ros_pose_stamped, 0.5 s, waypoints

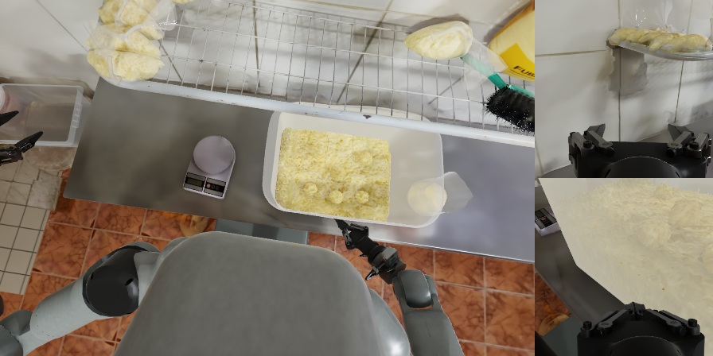R 197 -260 62, 53 59 -61, 73 -68 -3, 0. L 287 571 387, 83 -47 -30, -48 -88 3, 89. Camera 124 -33 963, 20 3 -98, 15 -99 0
right_pose: {position: {x: 0.1965, y: -0.2596, z: 0.0618}, orientation: {x: -0.826, y: -0.352, z: -0.400, w: 0.186}}
right_gripper: {position: 0.0000}
left_pose: {position: {x: 0.2873, y: 0.5709, z: 0.3871}, orientation: {x: 0.782, y: -0.193, z: 0.570, w: 0.159}}
left_gripper: {position: 0.0894}

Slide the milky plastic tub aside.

right_pose: {position: {x: 0.2669, y: -0.2507, z: 0.0744}, orientation: {x: -0.817, y: -0.356, z: -0.418, w: 0.179}}
